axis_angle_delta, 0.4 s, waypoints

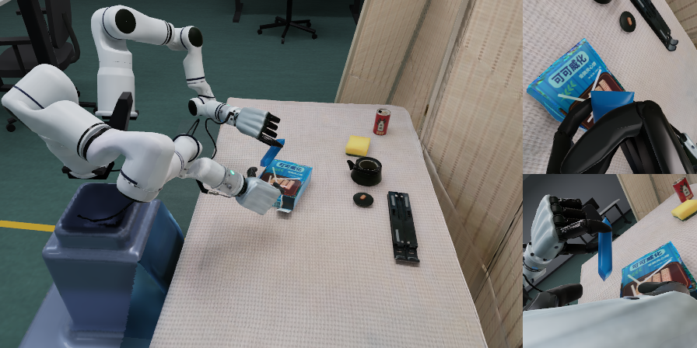R 398 21 140, 15 99 -8, 78 -16 -60, 58, tips -13 88 133, -21 136 149, -28 76 93, -40 83 74, -56 82 64. L 435 149 162, 57 -26 -78, 36 -78 52, 36, tips 22 92 122, 39 121 144, 35 79 83, 45 82 66, 66 81 64. Camera 428 -874 854, -3 79 -62, 100 4 0

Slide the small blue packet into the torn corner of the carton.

right position: 0.7 8.7 -0.6; rotation: 0.95 0.30 -0.02 6.1; gripper: 5.5; thumb: 0.0 0.0 0.0; index: 0.0 0.0 0.0
left rotation: 0.72 -0.68 -0.10 0.1; gripper: 0.0; thumb: 0.0 0.0 0.0; index: 0.0 0.0 0.0
